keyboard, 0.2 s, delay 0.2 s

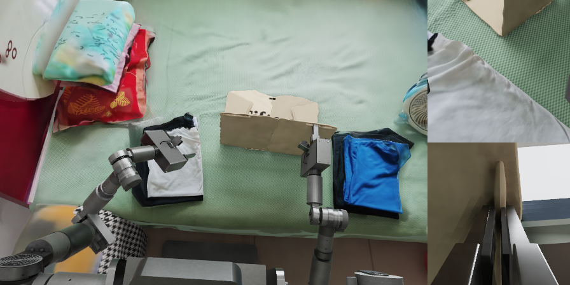R 343 918 489, 14 -3 99, 7 -100 -4, 3. L -111 1014 465, 56 70 44, 62 0 -79, 80. Camera 1194, 0 90 43, 100 1 0

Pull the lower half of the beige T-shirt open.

R> a2 f1 s5 i1 x3
